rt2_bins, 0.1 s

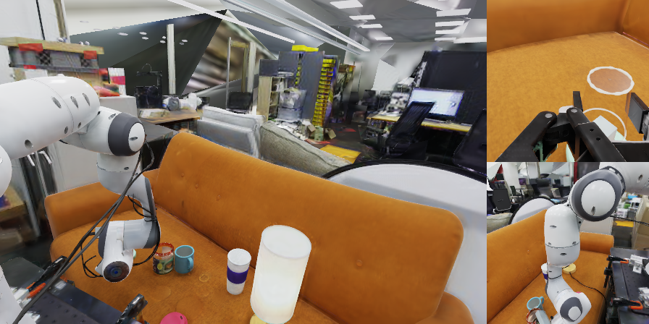R 528 319 121, 64 70 -32, 73 -68 -2, 48. Camera -75 -454 820, 87 34 -34, 39 -92 7

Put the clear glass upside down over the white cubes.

0 128 128 124 128 128 128 114
